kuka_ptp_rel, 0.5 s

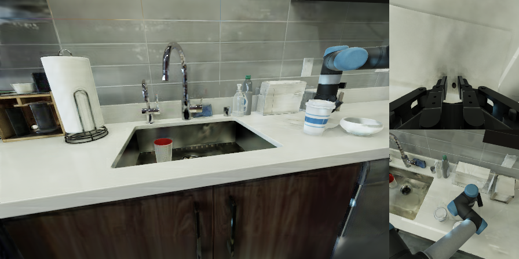R joints -228 -69 99 -121 -90 35, 499 -348 25, 1 -1 -100, -99 -14 0, 18. Camera 135 530 239, 84 -43 -33, -47 -88 -4

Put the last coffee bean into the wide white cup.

PTP_REL {A1 0.00, A2 0.15, A3 -0.24, A4 0.40, A5 0.04, A6 -0.02}
GRIP(0.3)
